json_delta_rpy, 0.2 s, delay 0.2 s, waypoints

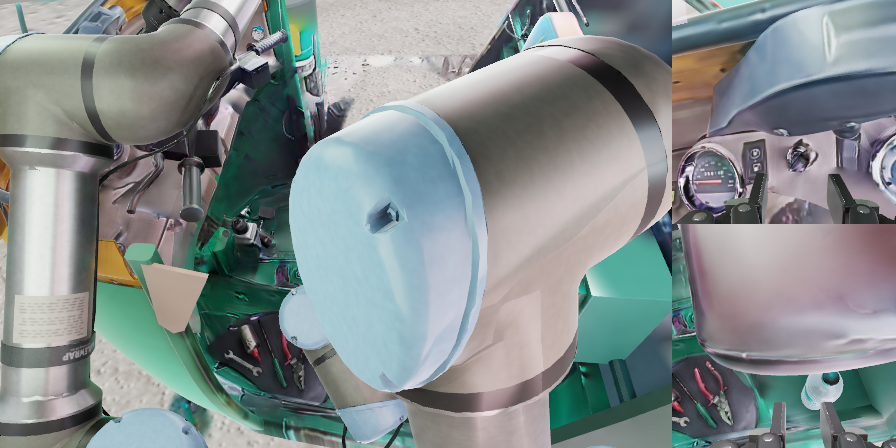R 329 41 100, 54 -14 -83, -26 -97 0, 26. L 745 544 351, -19 73 -65, 97 5 -24, 43. Camera -122 1 840, 67 10 -74, 9 -99 -5

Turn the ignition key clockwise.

{"right": {"position": {"x": -0.1, "y": -0.2, "z": -0.1}}, "left": {"position": {"x": 4.7, "y": -10.4, "z": 11.9}, "rotation": {"roll": 0.2, "pitch": -2.0, "yaw": 0.5}, "grip": 0.51}}
